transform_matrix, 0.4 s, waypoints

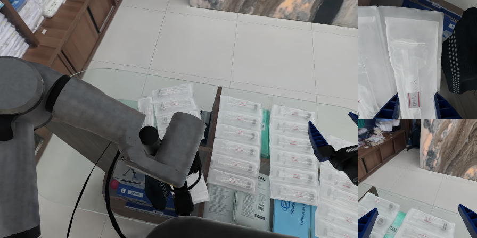R 424 -300 202, 89 35 -30, 38 -92 5, 98. L 275 55 47, 7 4 -100, -41 91 1, 36. Camera 130 20 730, 41 7 -91, 18 -98 0
right matrix: 0.263 0.382 0.886 0.424 0.160 -0.923 0.350 -0.300 0.951 0.050 -0.304 0.202; gripper: 0.098
left matrix: -0.911 -0.406 0.073 0.275 -0.405 0.914 0.039 0.055 -0.083 0.006 -0.997 0.047; gripper: 0.036

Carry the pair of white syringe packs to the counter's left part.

right matrix: 0.290 0.583 0.759 0.390 0.302 -0.808 0.506 -0.282 0.908 0.083 -0.411 0.177; gripper: 0.085
left matrix: -0.968 -0.236 0.082 0.282 -0.235 0.972 0.020 0.095 -0.084 0.000 -0.996 0.079; gripper: 0.029
